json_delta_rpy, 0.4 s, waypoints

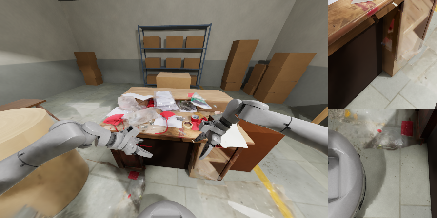R 429 -199 146, 3 38 -93, 100 -9 0, 119. L 432 133 152, 37 -52 -77, -82 -58 0, 119. Base. Camera 48 22 679, 85 0 -52, 0 -100 0

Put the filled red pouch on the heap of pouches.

{"right": {"position": {"x": 0.1, "y": -0.1, "z": -0.1}}, "left": {"position": {"x": 0.2, "y": 0.0, "z": 0.1}, "rotation": {"roll": -0.1, "pitch": 0.0, "yaw": 0.0}}, "base": {"forward": 19.0, "left": 2.4, "turn_left": -0.8}}
